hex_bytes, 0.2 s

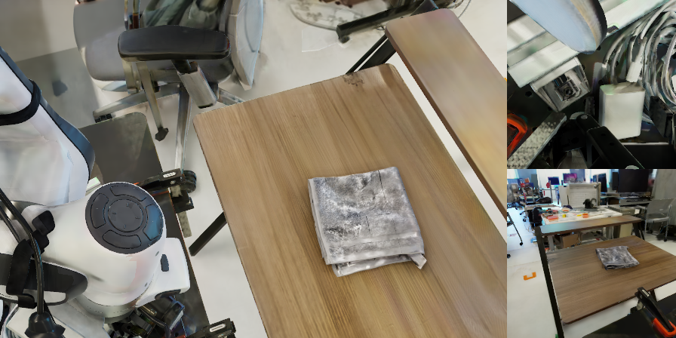R -215 755 212, -28 96 -1, -84 -25 49, 57. Camera 862, 0 85 52, 100 0 0

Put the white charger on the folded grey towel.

8057FA8157F98057FF5A0
